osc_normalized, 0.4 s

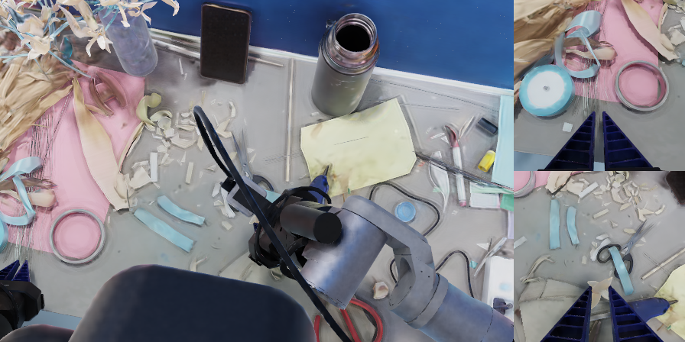R 287 -38 83, 21 45 -87, 91 -41 1, 23. L 153 320 48, 67 8 -74, 12 -99 0, 12. Camera 122 -60 1151, 22 4 -98, 18 -98 0

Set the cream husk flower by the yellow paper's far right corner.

[0.212, -0.305, -0.008, 0.037, -0.020, -0.208, 0.69, 0.000, 0.000, 0.000, 0.000, 0.000, 0.000, 0.76]
